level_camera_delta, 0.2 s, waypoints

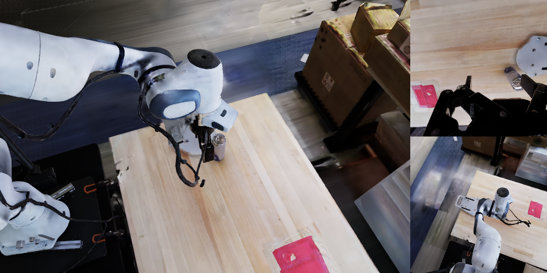R -9 762 428, -3 100 -7, -26 6 96, 88. Camera 1048, 0 85 53, 100 0 0

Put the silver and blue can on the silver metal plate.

R521522537504502499500
